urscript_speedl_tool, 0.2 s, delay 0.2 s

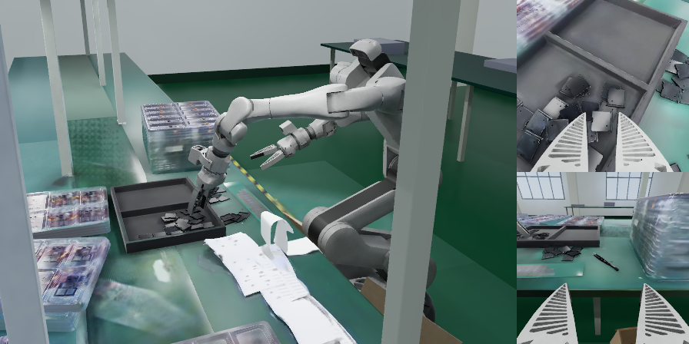R -3 739 2147, -87 40 -29, -33 -2 94, 119. L -206 742 1685, -35 90 25, 58 0 82, 51. Camera 794, 0 34 94, 100 0 0

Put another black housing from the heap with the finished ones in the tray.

speedl(in_tool([0.000, 0.000, 0.000, 0.00, 0.00, 0.00]), a=5) # right
rq_move(0) # right
speedl(in_tool([-0.053, 0.041, -0.052, 0.32, -0.07, -0.72]), a=5) # left
rq_move(142) # left
